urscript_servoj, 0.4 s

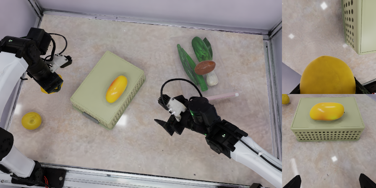R joints 47 87 58 -9 -13 -10, 270 -53 165, 35 72 -60, 90 -44 -1, 83. L joints -5 106 98 -84 0 32, 335 373 152, -4 1 -100, -60 -80 2, 64. Camera 71 20 920, 32 2 -95, 10 -100 1
servoj([0.8229, 1.5123, 1.0083, -0.1578, -0.2267, -0.1789]) # right
rq_move(32) # right
servoj([-0.0876, 1.8497, 1.7143, -1.4637, -0.0062, 0.5547]) # left
rq_move(83) # left

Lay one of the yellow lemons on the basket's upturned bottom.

rq_move(35) # right
servoj([-0.2960, 1.9075, 1.8352, -1.5015, -0.0060, 0.2359]) # left
rq_move(92) # left
